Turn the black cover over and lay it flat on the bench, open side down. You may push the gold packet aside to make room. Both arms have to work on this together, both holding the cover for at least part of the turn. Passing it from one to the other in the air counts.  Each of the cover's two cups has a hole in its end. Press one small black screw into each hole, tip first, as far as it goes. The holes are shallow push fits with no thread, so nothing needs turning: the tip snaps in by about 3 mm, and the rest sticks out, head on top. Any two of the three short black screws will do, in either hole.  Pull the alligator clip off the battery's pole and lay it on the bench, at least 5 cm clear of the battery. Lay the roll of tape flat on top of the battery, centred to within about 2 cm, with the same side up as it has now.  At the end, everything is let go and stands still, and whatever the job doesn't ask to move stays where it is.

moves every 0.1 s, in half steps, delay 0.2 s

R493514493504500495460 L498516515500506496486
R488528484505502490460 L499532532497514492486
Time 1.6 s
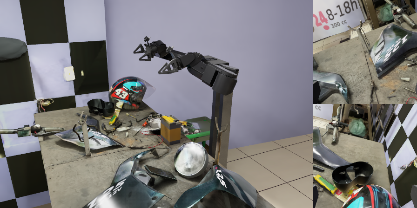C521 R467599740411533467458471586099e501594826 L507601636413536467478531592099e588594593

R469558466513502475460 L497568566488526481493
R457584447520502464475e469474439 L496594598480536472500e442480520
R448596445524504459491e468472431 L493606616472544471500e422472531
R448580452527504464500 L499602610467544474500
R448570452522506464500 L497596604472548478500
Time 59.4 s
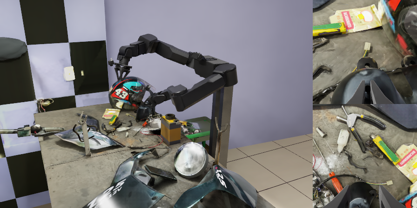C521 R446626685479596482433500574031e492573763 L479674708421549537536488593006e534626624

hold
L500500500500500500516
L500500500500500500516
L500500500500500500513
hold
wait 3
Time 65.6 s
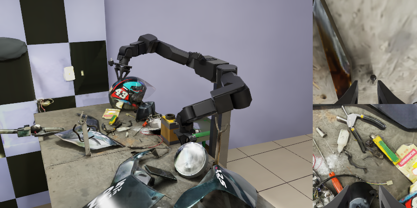C521 R446626685479596482433500574031e492573763 L539695602502599511409507458020e599609588

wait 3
L499502498
L496502498
L496506498
L495508496
L499512498
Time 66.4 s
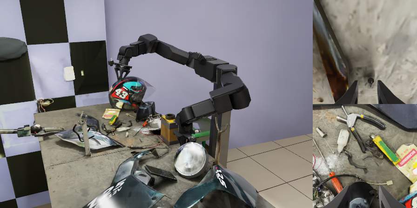C521 R446626685479596482433500574031e492573763 L538696602503599510409507459020e598609588

L497512499
L498510501
L499506498
L499504498
hold
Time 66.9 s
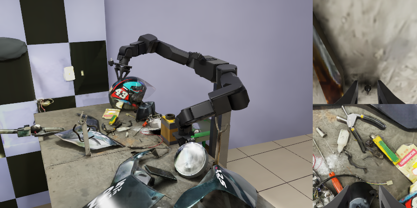C521 R446626685479596482433500574031e492573763 L537698601503599511409507459020e596610588

Le502512499
Le502512499
hold
hold
hold
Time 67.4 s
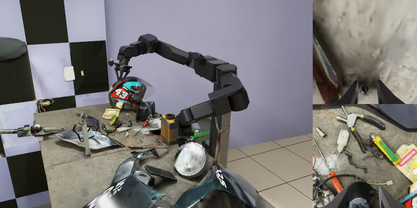C521 R446626685479596482433500574031e492573763 L537699601503599510409507459020e597612588

L503500501502500499481
L504500500502500499481
L504500500499502498493
hold
L501494502
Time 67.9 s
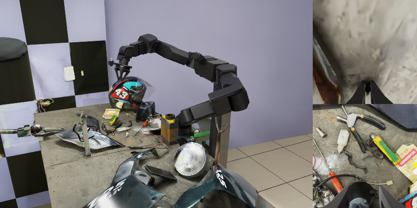C521 R446626685479596482433500574031e492573763 L537699601502599511409507459006e597612588

L503488501
L499464503
L498442504503500501496
L504408502505496504496
L521390508509492504496
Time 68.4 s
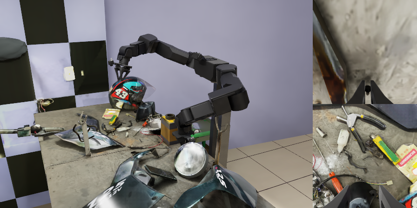C521 R446626685479596482433500574031e492573763 L537695602505599512409509459006e598610588

L549390514519486500496
L560398528529478498496
L557420552541476490496
L546430575551474487496
L522440590554478480496
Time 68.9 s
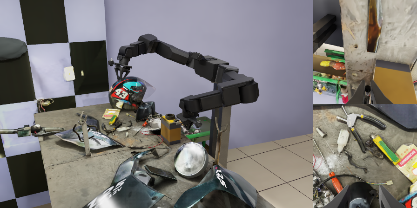C521 R446626685479596482433500574031e492573763 L544669610504594534416522451006e609602589

L508436602558482480496
L494434606556490476496
L484428610558494475496
L470424614558498472496e447504498
L468424613556500469496e441510497
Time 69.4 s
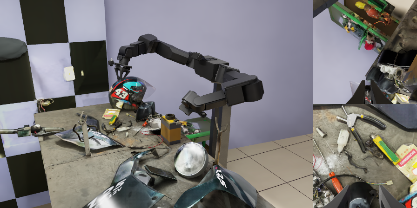C521 R446626685479596482433500574031e492573763 L545652633508561579435563457006e611600590

L465428612557502466496
L461422610556502465496
L453428606551502461496
L453432601549500457496
L445440599546498454496e415518516
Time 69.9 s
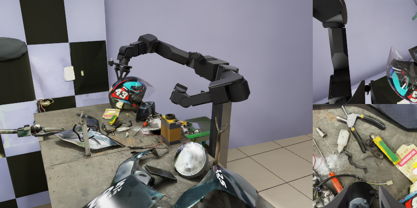C521 R446626685479596482433500574031e492573763 L533630659511507599463593498006e594601590

L442444599544498453496e415522519
L438458596539496449496
L435468596535496447496
L431486593530492443496
L431502593525492442496
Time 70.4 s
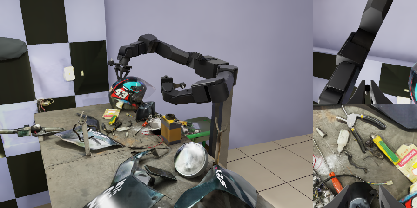C521 R446626685479596482433500574031e492573763 L513616682493464593505593536006e573604595

L434518590518490439496
L437528587513488439496
L446546582509488440496
L452558581506488439496
L462572574502488437496
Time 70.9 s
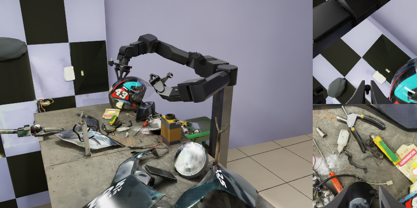C521 R446626685479596482433500574031e492573763 L493620700458461582542572555006e554607604

L471578570498488437496
L486588564495490437496
L499592562494492438496
L519596556491494437496
L537594557491498437496e469538537
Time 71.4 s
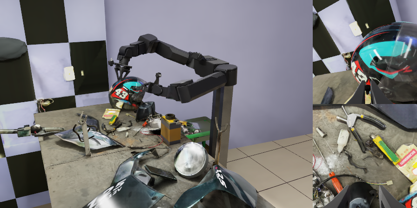C521 R446626685479596482433500574031e492573763 L480644717431502572568534565006e539613617

L549576552494502447496e478538528
L551556546501504457496
L539530532499504472496
L529512524502504485496
L519502514502504492496
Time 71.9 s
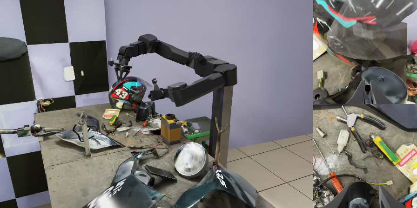C521 R446626685479596482433500574031e492573763 L488666727439541569576503565006e533620624

L510498508
L505494504
L503494505
L503494505
L503494505
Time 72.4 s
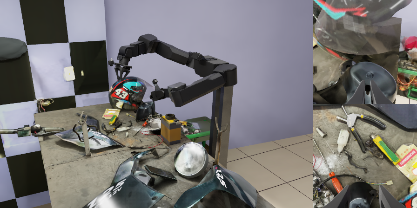C521 R446626685479596482433500574031e492573763 L491668728442544569576499565006e532621625

L503494505
L505496504
L502498503
hold
hold
hold
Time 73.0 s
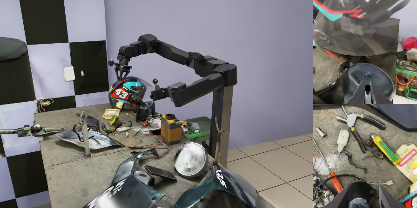C521 R446626685479596482433500574031e492573763 L491667729443543570577498564006e532621626

L495502503
L489504509
L481510522499498498496
L469516529
L471516528501498497496
L471518518
L475514506
L483510504
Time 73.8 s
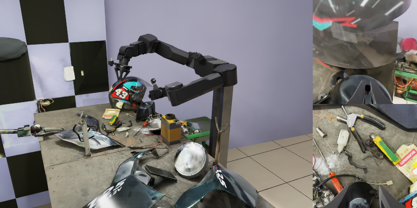C521 R446626685479596482433500574031e492573763 L488669736444544570577497563006e528622632

L491508501
L494506499
L496506498
L497506499
L497506499
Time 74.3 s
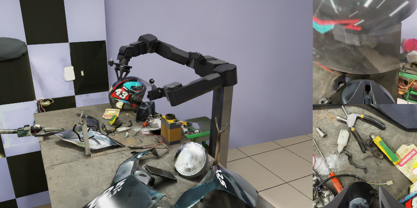C521 R446626685479596482433500574031e492573763 L486670737443544570577497564006e527623633

L496504498
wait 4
L500502500
L500504500
L499508498
L499512498499500498496
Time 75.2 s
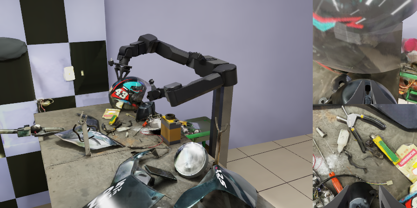C521 R446626685479596482433500574031e492573763 L485671737443544569576497564006e527623633

L501516497
L501516497
L503518498
L502520496
L504518495
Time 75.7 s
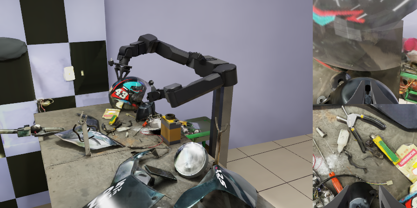C521 R446626685479596482433500574031e492573763 L485673737444545569576496565006e527625634

L503520493496500498496
L503516493
L504518491
L505524490495498496496
L505524490495498496496
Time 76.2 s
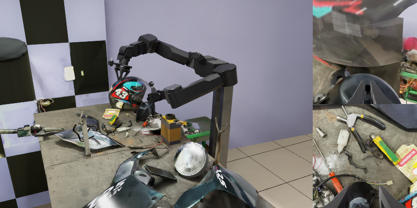C521 R446626685479596482433500574031e492573763 L485675737444545570576495564006e527626634

L505522492495500496496
L506526491494500494496
L505526490495500496496
L506532487494498494496
L506538484493498493496
L508538486493498493496
L508544483492498491496
L511548484491498489496
L510548482490498492496
L510552482491498489496
L511556481491498489496
L500500500500500500496
hold
L502504499
L502504499
hold
L502502499
L500498500
L500494500
L500492500
L500490500
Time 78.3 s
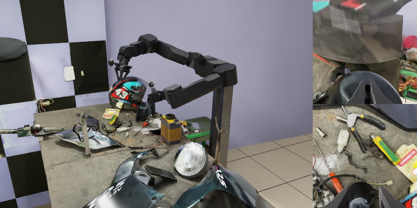C521 R446626685479596482433500574031e492573763 L486676736445546570576495564006e527626634

L501492502
L500492500
L501492502
L500492500
L501492502
L500492500
L501494502
L501494502
L501496502
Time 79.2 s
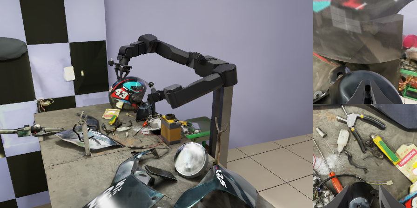C521 R446626685479596482433500574031e492573763 L486675736445547569576494564006e527626634

L501496502
hold
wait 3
L500500500500500500516
L500500500500500500516
L500500500500500500513
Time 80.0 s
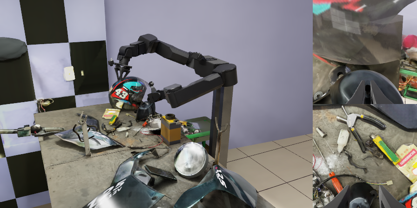C521 R446626685479596482433500574031e492573763 L486675736445547569576495564007e527625634

hold
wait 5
L502496499
L504490495
L511474488
L512460478
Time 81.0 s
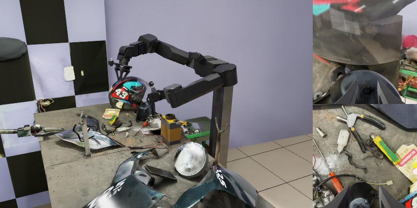C521 R446626685479596482433500574031e492573763 L486675736445547569577495564020e527625634

L512430474496500498500
L504414465490498492500
L497398473485498491500
L497402481480498487500
L494428487486498492500
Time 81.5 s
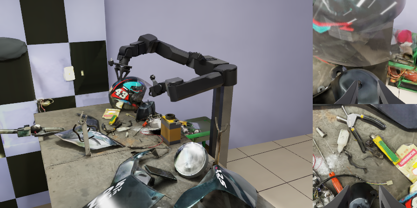C521 R446626685479596482433500574031e492573763 L490664735450553568578493562020e528615631

L493448493493498500500
L498484497
L497496499e501506497
L496500498e501510497
L494498499
